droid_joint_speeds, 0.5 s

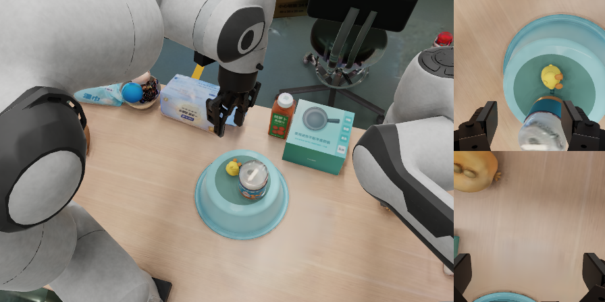R joints 27 -44 -17 -162 -20 116 62, 305 -219 271, 1 -10 -100, -99 -12 0, 85. L joints -27 -11 8 -136 -2 108 -123, 366 109 258, -29 5 -96, 82 -51 -27, 50. Camera -109 -14 968, 49 13 -86, 26 -97 0

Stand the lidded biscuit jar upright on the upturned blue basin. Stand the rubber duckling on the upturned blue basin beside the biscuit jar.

[0.00, 0.00, 0.00, 0.00, 0.00, 0.00, 0.00, 0.00, -0.02, 0.00, 0.01, 0.00, 0.00, 0.00, -0.01, 0.41]
